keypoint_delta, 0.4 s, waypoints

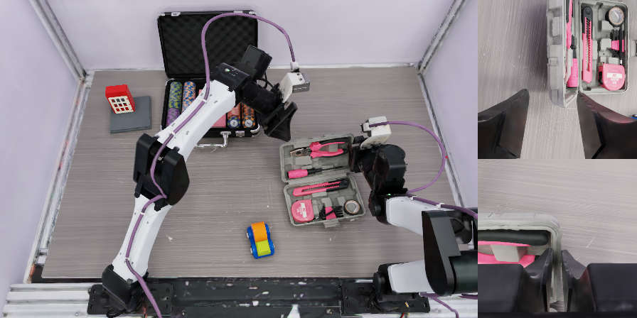R 284 868 530, -15 29 94, 99 0 16, 9. L 101 805 546, 77 63 -5, 16 -27 -95, 52. Camera 971, -2 87 49, 100 2 0

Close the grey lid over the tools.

R500499501507496501489496499 L499529493501493489500502496
